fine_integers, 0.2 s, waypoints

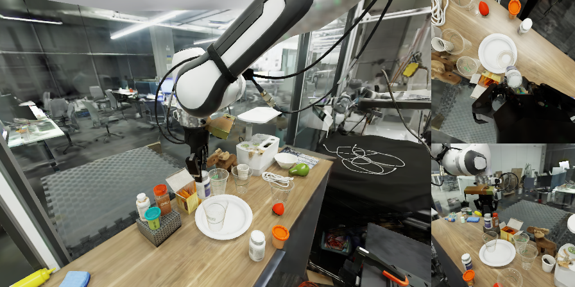R 631 82 233, -1 -2 -100, -51 86 -1, 39. Camera 267 383 541, 64 -66 -40, -73 -68 -5
63067,8190,23318,8227,-30219,254,3944

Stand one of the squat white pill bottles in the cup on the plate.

61185,5787,20333,7188,-30488,-22,0
